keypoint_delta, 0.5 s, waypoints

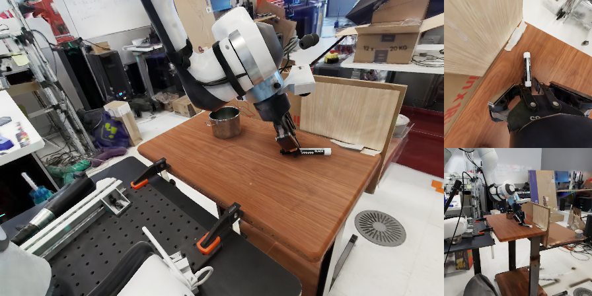R 144 344 491, 41 91 -8, -19 1 -98, 27. Camera 361, -7 54 84, 99 13 0

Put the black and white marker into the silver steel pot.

R502482501487503474497503527
